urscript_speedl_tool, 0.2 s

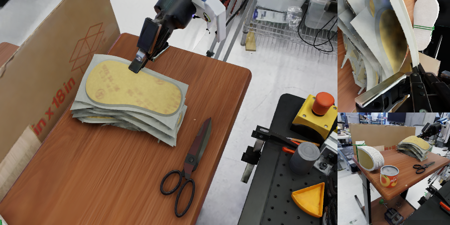R -62 547 505, -55 43 -71, -14 -89 -43, 5. Camera 670, 0 81 59, 100 0 0

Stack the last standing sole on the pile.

speedl(in_tool([0.000, 0.000, 0.000, -0.01, 0.01, 0.00]), a=5)
rq_move(255)
